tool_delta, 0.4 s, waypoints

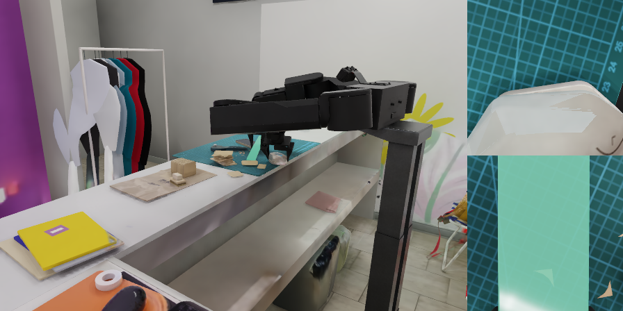R 108 426 1555, -6 94 -34, -98 0 19, 38. L 186 419 1368, 11 94 33, 95 0 -32, 79. Camera 441, 0 29 96, 100 0 0

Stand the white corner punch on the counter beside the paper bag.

R506500483500500500462 L500495461500500498459
